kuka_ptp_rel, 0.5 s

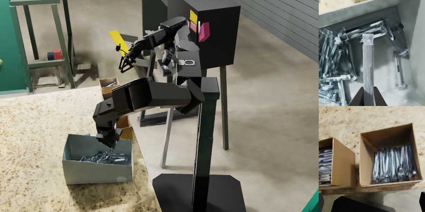R joints -103 86 106 -131 -110 -29 36, 475 -296 190, 59 37 -72, 24 -93 -29, 99. L joints -45 -132 20 103 55 -55 -14, 446 319 133, -9 -16 -98, -98 21 5, 9. Torso joints 60. Base. Camera 197 1556 1203, 3 -83 -56, -100 -3 0

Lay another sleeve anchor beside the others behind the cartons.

R: GRIP(99.4)
L: PTP_REL {A1 -1.62, A2 -5.05, A3 10.06, A4 -0.39, A5 -8.50, A6 -0.57, A7 8.26}
L: GRIP(0.0)
